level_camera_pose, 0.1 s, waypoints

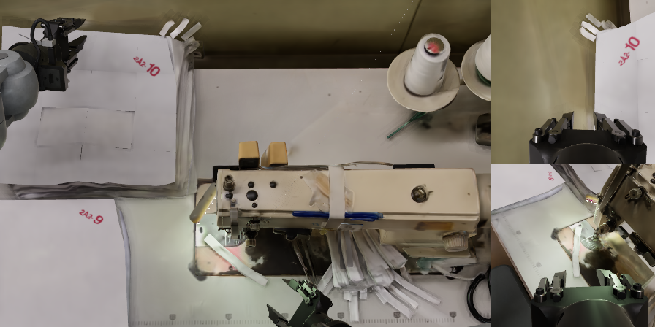R 55 1221 200, -40 76 51, 53 -26 81, 50. L -296 1171 671, 24 65 72, -2 75 -66, 31. Camera 1335, 0 94 33, 100 0 0
R514805300460576551553474581050 L426793418524565572498575434031

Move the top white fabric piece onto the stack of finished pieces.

L423781408524567571498573432044
